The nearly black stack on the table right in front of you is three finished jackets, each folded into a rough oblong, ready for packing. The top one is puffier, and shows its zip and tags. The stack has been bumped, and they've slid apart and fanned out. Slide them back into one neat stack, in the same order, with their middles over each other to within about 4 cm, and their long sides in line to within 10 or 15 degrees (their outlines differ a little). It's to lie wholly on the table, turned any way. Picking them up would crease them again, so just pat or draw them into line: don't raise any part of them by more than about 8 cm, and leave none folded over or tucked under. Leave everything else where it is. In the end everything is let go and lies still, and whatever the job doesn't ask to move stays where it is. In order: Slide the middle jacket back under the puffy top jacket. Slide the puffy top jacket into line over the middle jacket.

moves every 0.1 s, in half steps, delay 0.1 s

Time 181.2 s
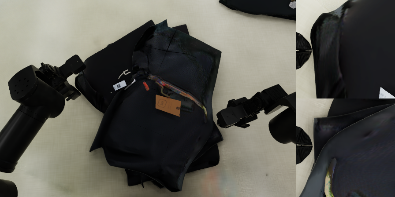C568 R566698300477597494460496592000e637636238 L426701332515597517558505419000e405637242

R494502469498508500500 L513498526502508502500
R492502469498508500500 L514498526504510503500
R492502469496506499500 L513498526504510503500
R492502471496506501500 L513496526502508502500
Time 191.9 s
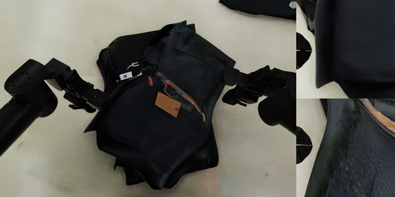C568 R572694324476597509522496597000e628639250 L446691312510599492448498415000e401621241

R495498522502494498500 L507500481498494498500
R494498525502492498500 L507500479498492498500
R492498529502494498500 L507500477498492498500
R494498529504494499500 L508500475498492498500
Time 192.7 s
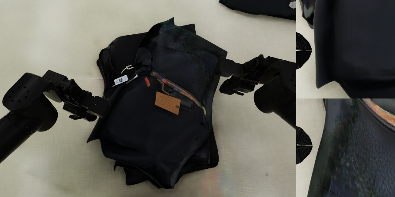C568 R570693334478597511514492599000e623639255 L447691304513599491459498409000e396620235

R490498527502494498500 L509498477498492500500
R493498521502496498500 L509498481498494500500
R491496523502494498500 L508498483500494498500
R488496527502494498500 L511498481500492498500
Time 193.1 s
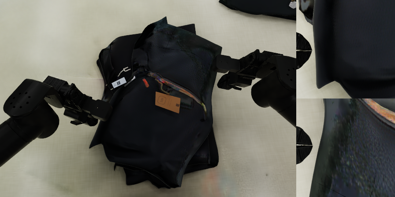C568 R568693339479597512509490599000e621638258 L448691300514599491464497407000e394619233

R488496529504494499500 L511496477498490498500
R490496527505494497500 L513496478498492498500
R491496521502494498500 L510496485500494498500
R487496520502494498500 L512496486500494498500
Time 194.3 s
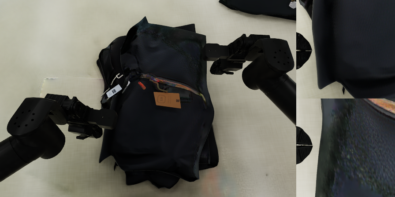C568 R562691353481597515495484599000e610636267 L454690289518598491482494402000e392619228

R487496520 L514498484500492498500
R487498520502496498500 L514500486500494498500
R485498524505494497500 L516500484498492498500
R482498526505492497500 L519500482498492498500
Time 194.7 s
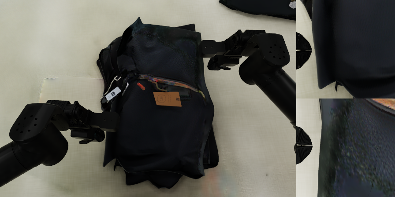C568 R560690358482597516492482598000e605635270 L456690285519598492489494401000e391619227

R480498526502492498500 L521498483498492500500
R485500520 L516498484498494500500
R485500518504496499500 L518500486500494498500e502512502
R485500520504494499500 L518500486500492498500e502514502
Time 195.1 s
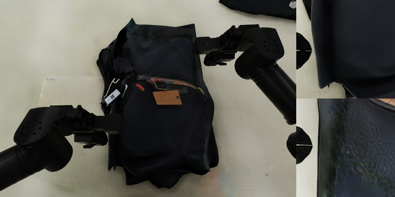C568 R557690363483597518487480597000e600634272 L459690282520598492495493400000e392619228

R481500520502494498500 L520500485498492498500
R483500520502494498500 L518500486498494498500
R486500516 L516500488498496498500
R488500512502496498500 L514500490500496498500
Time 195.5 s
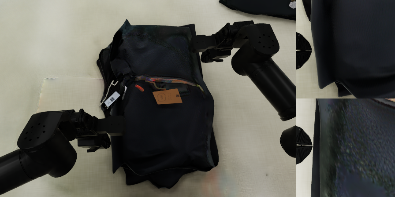C568 R554690366483597519483479596000e596633274 L462690280522597492501492400000e392621228

R488500512 L515500492500496500500
R488500512502496500500 L513500492498496500500
R488500510 L513498492
R491500509502498498500 L511498493500496498500
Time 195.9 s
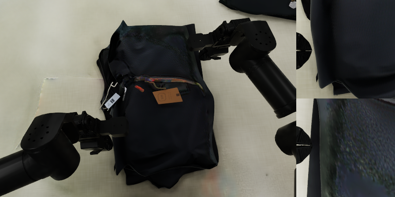C568 R552690369484597519480477595000e592632276 L464690278522597492504491400000e393622229

R489500509 L513500494
R489500509502496500500 L511500495500498500500
R491500509 L511500495
R491500507 L511500495500498498500
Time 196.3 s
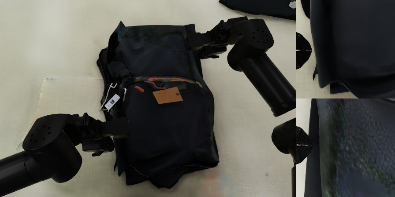C568 R551690371484597520479476595000e590631277 L465690277522597493507491401000e393622230

R489500507500498500500 L511500495
R491500505 L507500495498498500500
R491500505502498498500 L509500495
R491500507 L509500495500498498500
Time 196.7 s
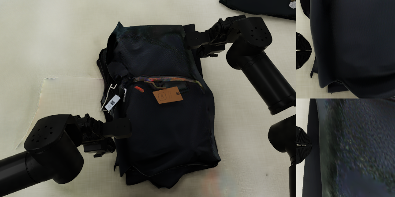C568 R550690372484597520478476595000e587631277 L466690276523597493509491401000e394623231

R489500507502496500500 L511498495500496498500
R489500507 L509498495
R491500507 L511500495
R491500505500498500500 L508500497500498500500e503490506
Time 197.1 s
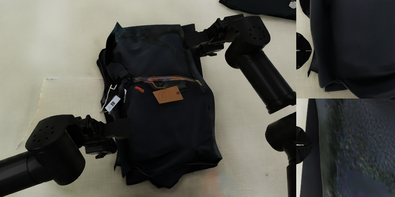C568 R548690373484596521476475594000e585630278 L467690276523597493511490401000e394624231

R494500503 L506500497e501490504
R496500501
R496500501
R496500501
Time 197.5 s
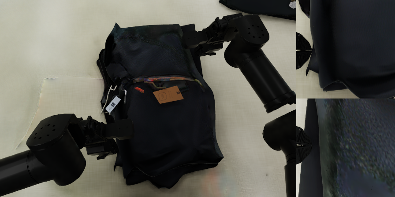C568 R548690374484597521475476594000e583629278 L468690275523597493512490401000e394623232

R496500499
R496500499
hold
hold
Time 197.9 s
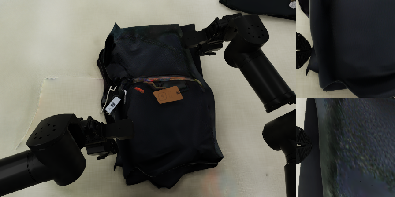C568 R548690374484596521475475594000e583629278 L468690275523597493512490401000e394623232

hold
hold
R510498503 L488496498
R521496507 L478494495
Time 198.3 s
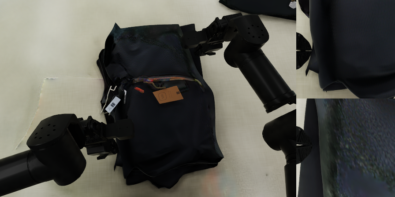C568 R548690374484596521475475594000e583629278 L468690275523597493511490401000e394622232

R523492509 L477496495
R542462502 L463468493
R562432492 L445436492
R579412485501502504531 L435416501503498494531
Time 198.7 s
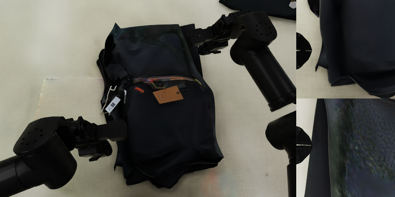C568 R554686374484597520474476594000e587627278 L462685273524597492511489401000e391619225

R572410478499500510531 L439414502504500488531
R570410475496500512540 L437414505506498489540
R572408476498500512540 L437414505506498489540
R572408476498500512540 L437412503506498489540
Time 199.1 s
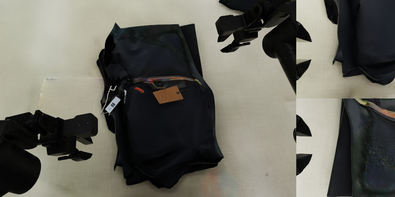C568 R568668369477596518476477594037e600622275 L450668272531595493509490401038e385614211

R572410476496500512540 L437412503506496489540
R544446488499502506536 L461448505505498493537
R520480499502502500524 L485484506502498498524
R502500500500500498512 L498500500500500500513
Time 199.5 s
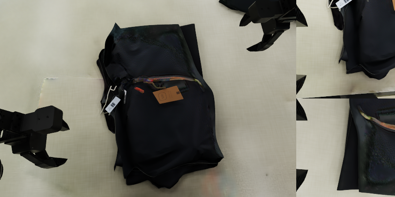C568 R579655365471594516478477595086e607618272 L441655273537593497510492401086e384613202

hold
hold
hold
hold
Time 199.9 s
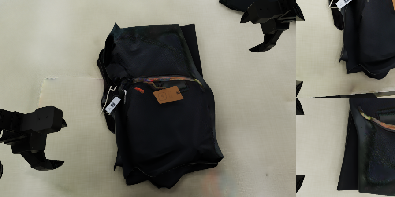C568 R579655365472595516478477595094e607618272 L440655273537593497510492401095e384613202

hold
hold
hold
hold
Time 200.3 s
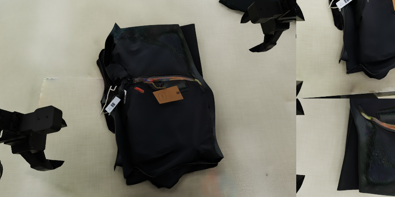C568 R579655365472595516478477595094e607618272 L440655273537593497510493401095e384613201

hold
hold
hold
hold
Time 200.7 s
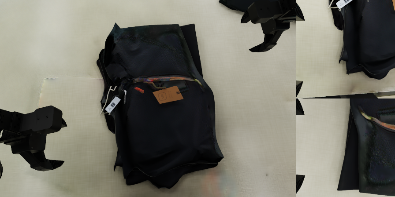C568 R579655365472595516478477595094e607618272 L440655273537593497510493401095e384613201

hold
hold
hold
hold
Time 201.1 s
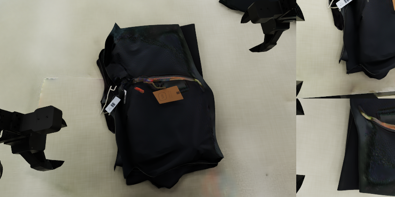C568 R579655365472595516478477595094e607618272 L440655273537593497510493401095e384613201

done
